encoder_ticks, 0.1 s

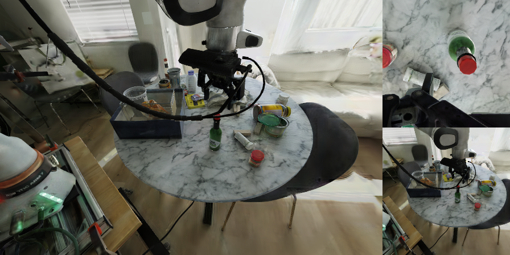R joints -7 15 -26 -108 8 123 -38, 529 -309 224, -1 0 -100, -2 100 0, 84. Camera 185 -529 494, 51 53 -68, 68 -73 -5
1971,2219,1758,815,2143,3444,1621,84

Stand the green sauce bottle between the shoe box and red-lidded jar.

1971,2222,1758,814,2144,3448,1619,84
